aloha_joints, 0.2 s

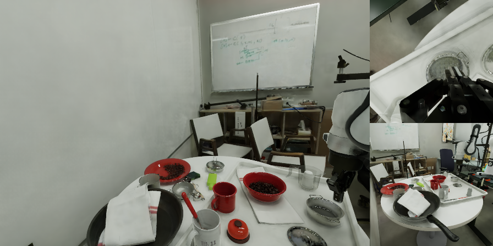R joints -14 13 -8 -159 14 172 -5, 334 -162 101, 0 0 -100, 50 87 0, 0. Camera 456 480 497, 56 -79 -24, -83 -56 -7
[-0.247, 0.234, -0.147, -2.781, 0.246, 3.009, -0.093, 0.00]

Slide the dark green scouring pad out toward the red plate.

[-0.238, 0.242, -0.156, -2.731, 0.248, 2.992, -0.068, 0.00]
